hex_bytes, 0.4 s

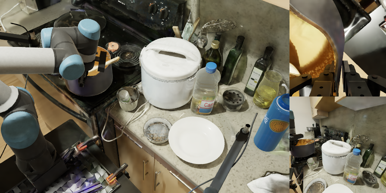R -265 796 801, -27 96 5, 1 5 -100, 7. Camera 925, 0 74 67, 100 0 0

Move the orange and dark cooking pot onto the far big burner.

7F97FF7F27FA8007F6FEC
